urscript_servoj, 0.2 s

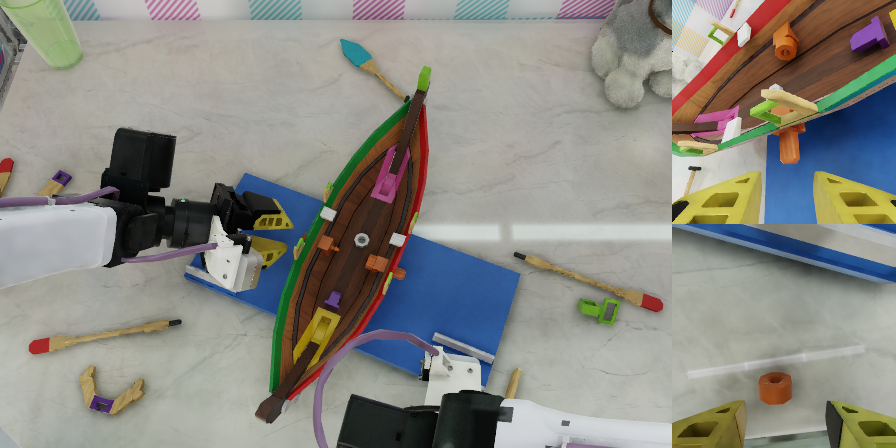R joints 75 88 44 -45 10 83, 88 -91 26, 17 -4 -98, -14 -99 2, 40. L joints -13 104 48 1 58 104, 327 89 80, 10 -89 -44, -64 28 -71, 26. Camera 12 2 714, 46 3 -89, 1 -100 -2
servoj([1.3113, 1.5385, 0.7601, -0.7903, 0.1746, 1.4482]) # right
rq_move(146) # right
servoj([-0.2204, 1.8215, 0.8418, 0.0137, 1.0204, 1.8155]) # left
rq_move(184) # left

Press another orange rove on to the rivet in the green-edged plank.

servoj([1.2980, 1.5649, 0.7496, -0.7240, 0.1666, 1.4257]) # right
rq_move(144) # right
